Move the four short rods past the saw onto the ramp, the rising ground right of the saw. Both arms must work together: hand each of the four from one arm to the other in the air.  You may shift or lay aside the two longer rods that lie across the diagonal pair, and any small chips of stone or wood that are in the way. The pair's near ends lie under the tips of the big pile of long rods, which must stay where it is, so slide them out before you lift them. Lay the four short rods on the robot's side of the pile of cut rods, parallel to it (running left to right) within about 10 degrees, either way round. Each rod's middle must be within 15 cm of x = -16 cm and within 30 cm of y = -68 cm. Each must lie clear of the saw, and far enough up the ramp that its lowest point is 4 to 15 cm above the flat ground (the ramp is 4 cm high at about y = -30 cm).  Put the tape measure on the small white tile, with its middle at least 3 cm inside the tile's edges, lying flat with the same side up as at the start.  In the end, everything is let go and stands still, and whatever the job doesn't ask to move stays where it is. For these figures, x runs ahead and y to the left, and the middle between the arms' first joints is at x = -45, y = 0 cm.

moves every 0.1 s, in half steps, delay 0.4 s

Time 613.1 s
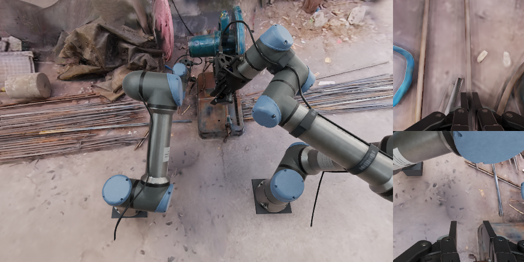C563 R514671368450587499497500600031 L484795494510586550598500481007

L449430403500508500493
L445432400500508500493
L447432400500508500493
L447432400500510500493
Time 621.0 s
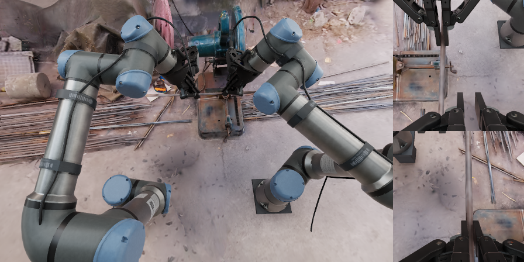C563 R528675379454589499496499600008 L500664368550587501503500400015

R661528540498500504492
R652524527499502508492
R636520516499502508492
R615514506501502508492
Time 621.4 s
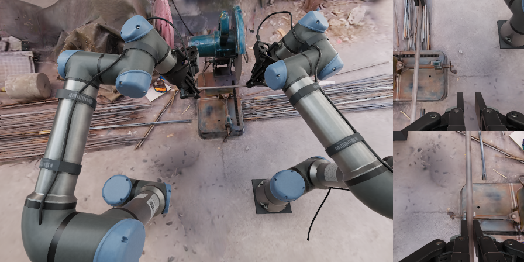C563 R555681393456590498495500600008 L500664368550587501503500400015

R586510502500502506492
R554506498
R522504500
R506500500
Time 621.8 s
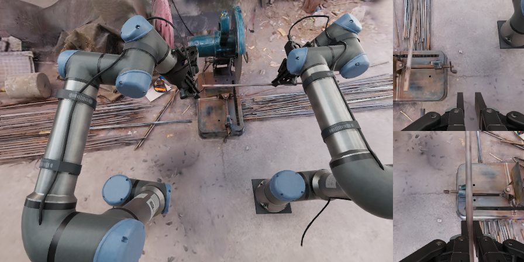C563 R585686398452588498496500600008 L500664368550587501503500400015

hold
hold
hold
R515518511
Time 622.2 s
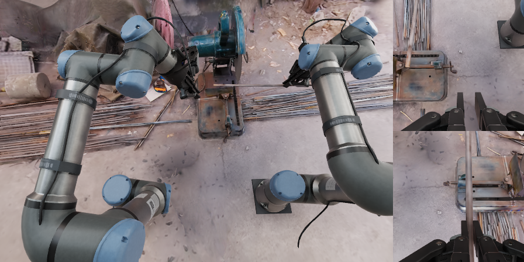C563 R591687398451587498497500600008 L500664368550587501503500400015

R557568538502500498492
R621640565504500494492
R686714569503502490492
R637656538501502492492
R657682511499502492492
R679714479499498492492
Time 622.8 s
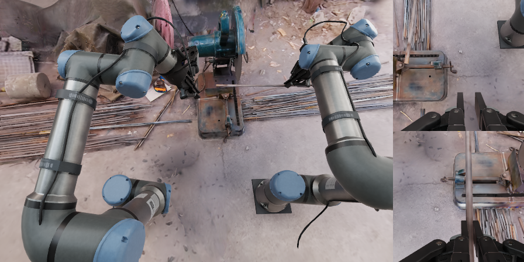C563 R598694402451587499497499600008 L500664368550587501503500400015

R661694476498500494492
R642684443498498494492
R631682420
R615660425
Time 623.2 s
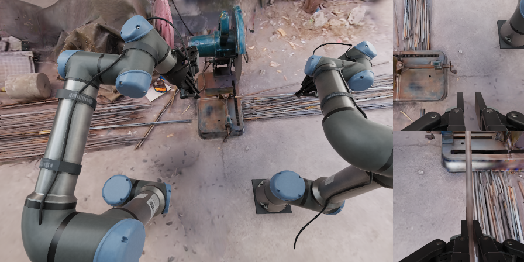C563 R626727409456590501497498600008 L500664368550587501503500400015

R573616432
R543574453498500498492
R537564457
R507516489
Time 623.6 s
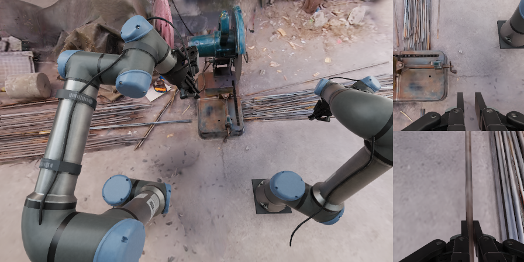C563 R655763399459591499497499600008 L500664368550587501503500400015

hold
hold
hold
R500500498500500500514 L500500502500492500500
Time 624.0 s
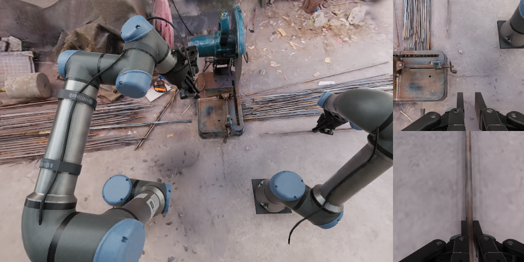C563 R663776391460592499497500600008 L500664368550587501503500400015

R500500498500500500506 L500500502500484500500
R500500500500500500516 L500500502500468500500
R500498500500500500506 L502500500500462500500
R500498500500500500508 L504500498500456500500
L502498498500458500500
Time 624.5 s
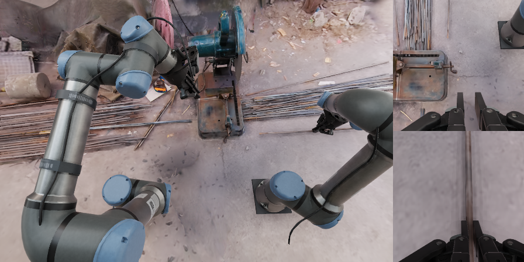C563 R663776391460592498497500600013 L500664368550587503506500400015

R500494500 L502496498500458500500
R500490500 L502494500500458500500
R500486500 L502494500500458500500
R502484502 L502492498500456500500
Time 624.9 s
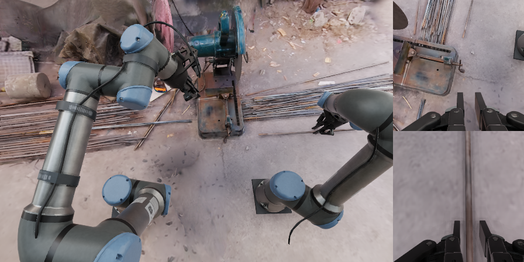C563 R663776390460592498497500600024 L500664368548587515530500405015

R502484502 L502492498500458500500
R502486502 L502492498500458500500
R500492500 L502496500500466500500
R500496500 L504498498500472500500
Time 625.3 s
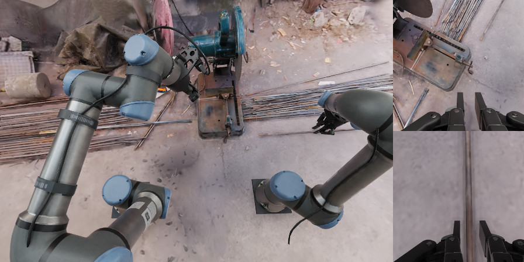C563 R663774390460592498497500600024 L500663369541587528558499418015

L504500498500486500500
L504500498
hold
hold
